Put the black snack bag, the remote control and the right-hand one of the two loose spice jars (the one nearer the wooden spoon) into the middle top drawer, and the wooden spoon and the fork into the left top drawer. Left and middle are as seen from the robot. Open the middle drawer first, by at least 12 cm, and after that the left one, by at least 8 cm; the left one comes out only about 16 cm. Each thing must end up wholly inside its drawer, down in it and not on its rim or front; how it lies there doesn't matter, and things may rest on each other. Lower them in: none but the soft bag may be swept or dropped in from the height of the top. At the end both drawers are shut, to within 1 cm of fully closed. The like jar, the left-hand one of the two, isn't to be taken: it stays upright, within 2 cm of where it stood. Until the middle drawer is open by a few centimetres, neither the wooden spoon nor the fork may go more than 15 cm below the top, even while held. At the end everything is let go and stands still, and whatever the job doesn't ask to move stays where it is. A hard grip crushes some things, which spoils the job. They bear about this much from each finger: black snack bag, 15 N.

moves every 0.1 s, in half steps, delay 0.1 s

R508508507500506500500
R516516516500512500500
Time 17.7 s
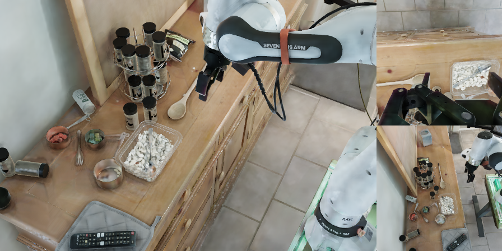C550 R514729470490599496451492413087e619654403

R535536535497530501500
R552552555497546503500
R576576577496564505500
R595592590496576505500
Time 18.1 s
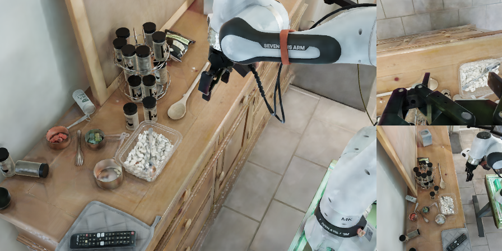C550 R520736477490599496437490423087e619654402

R606602595496586505500
R611606597496590505500
R611606599496592505500
R608608600496592505500
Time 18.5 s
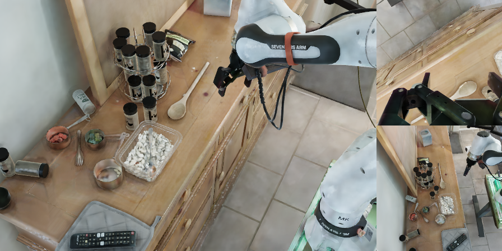C550 R536751491486599498410486458087e617653402

R605612604494594504500
R600614606492594506500
R593618608489596509500
R588622611487596513500
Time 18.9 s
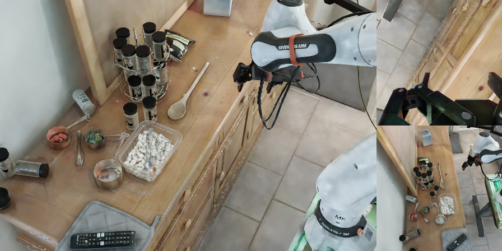C550 R552767506482598503402482503087e612652409

R581628613484598516500
R576632615481598519500
R567634618480596523500
R556632625479594527500
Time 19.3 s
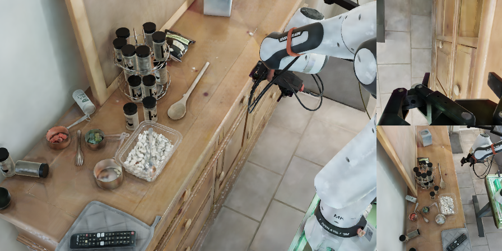C550 R563783518474596504415475546087e604653422

R543634627481588532500
R534636629482584536500
R520636626482580543494
R503636621481578551494
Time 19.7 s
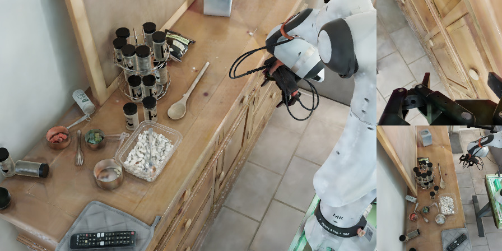C550 R570803534458590512457469585087e592661446

R488632616481574557493
R481630616485574560500
R479628617484574562500
R475628616486574563500
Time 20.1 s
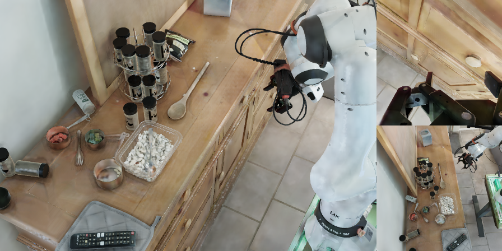C550 R569821547440577525503472596080e589675466

R460616611483566558500
R445606606481558553500
R430582593483542541500
R423562582484530530500
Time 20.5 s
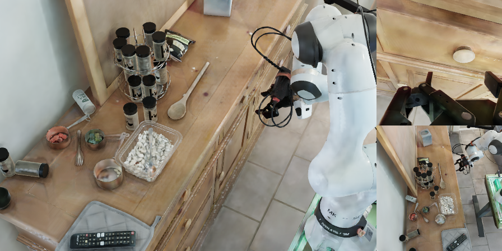C550 R563837559432563538538485591080e590691480

R432542566489518520500
R446532556494512513500
R469520543496508507500
R486514531497508503500
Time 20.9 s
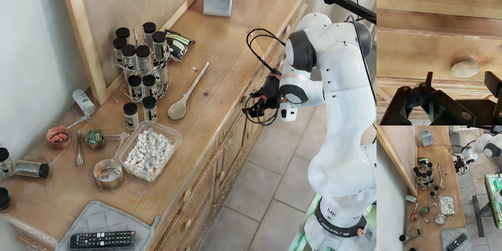C550 R554842565429559540544492590080e589700484

R494508523497506501500
R498506518497506501500
R499504516497506501460
R498504514497506501460
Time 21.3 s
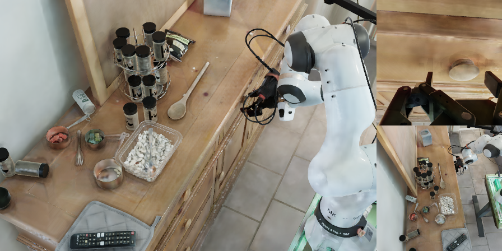C550 R553843567429558540545493589078e589702485

R498504512498504499460
R499504508498502499460
R499504504500500500460
R499502502500500500460
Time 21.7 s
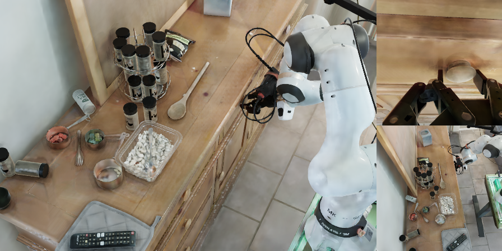C550 R554843569430559541547493588045e589702485

R497502497500500500460
R497502497500500500460
R497502497500500500460
R497502497
